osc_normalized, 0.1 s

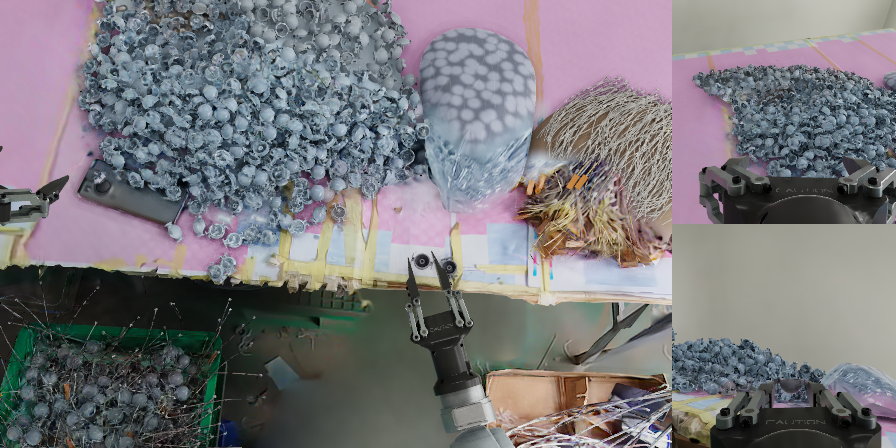R 495 -63 47, 93 32 17, 30 -95 10, 35. L 533 448 233, 74 -31 -60, -36 -93 3, 101. Camera 121 38 1156, 36 2 -93, 6 -100 0

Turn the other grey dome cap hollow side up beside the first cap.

[0.001, -0.005, -0.041, -0.019, 0.001, -0.006, 0.78, 0.000, 0.000, 0.000, 0.000, 0.000, 0.000, -1.00]
